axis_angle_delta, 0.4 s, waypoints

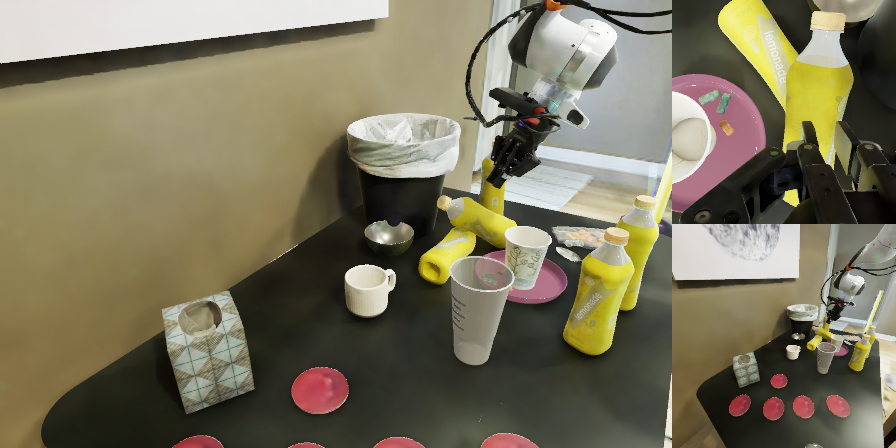R 560 -326 191, 33 34 -88, 83 -55 10, 20. Camera 219 573 564, 61 -65 -46, -75 -66 -5

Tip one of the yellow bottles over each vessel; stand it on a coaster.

position: -0.7 0.8 -1.2; rotation: -0.77 0.32 -0.56 21.8; gripper: 7.9
